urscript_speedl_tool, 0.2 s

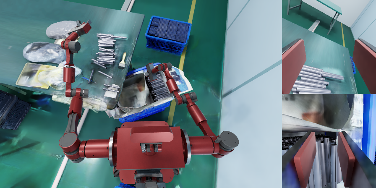R 54 1262 674, -33 91 24, -28 -34 90, 23. L -417 815 882, 27 25 93, 89 -44 -14, 50. Camera 1124, -1 94 35, 100 1 0

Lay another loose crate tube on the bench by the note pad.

speedl(in_tool([-0.292, -0.077, 0.108, 0.00, -0.11, -0.12]), a=5) # right
rq_move(191) # right
speedl(in_tool([0.000, 0.000, 0.000, 0.00, 0.00, 0.00]), a=5) # left
rq_move(115) # left
